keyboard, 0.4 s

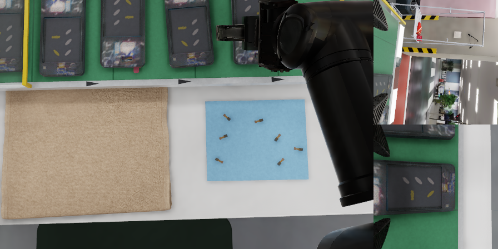R 112 795 275, -1 94 34, 100 1 2, 94. L -566 675 144, -11 4 99, 99 -8 11, 95. Camera 840, -2 99 12, 100 3 0

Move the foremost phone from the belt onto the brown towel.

R> a5 r15 s5
